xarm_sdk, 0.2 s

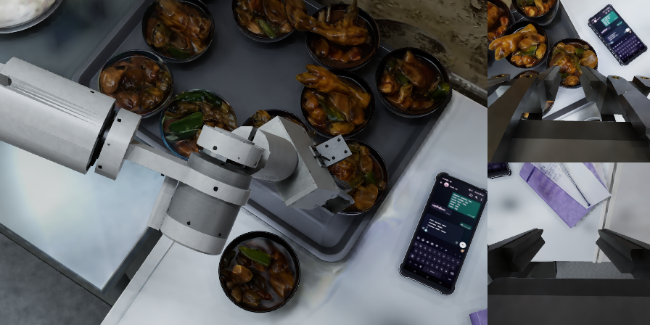R 406 -474 178, 3 1 -100, 0 -100 -1, 74. L 575 -80 99, 40 -18 -90, -50 -87 -5, 30. Camera 236 -162 1043, 29 19 -94, 55 -84 0
right.set_servo_cartesian([405.6, -473.7, 177.9, -179.3, -1.6, 0.2])
right.set_gripper_position(850)
left.set_servo_cartesian([574.9, -79.9, 99.4, -177.1, -25.9, -31.2])
left.set_gripper_position(346)

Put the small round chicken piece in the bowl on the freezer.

right.set_servo_cartesian([405.4, -473.7, 177.6, -179.4, -1.6, 0.2])
left.set_servo_cartesian([574.9, -79.9, 96.3, -177.1, -25.9, -31.2])
left.set_gripper_position(385)
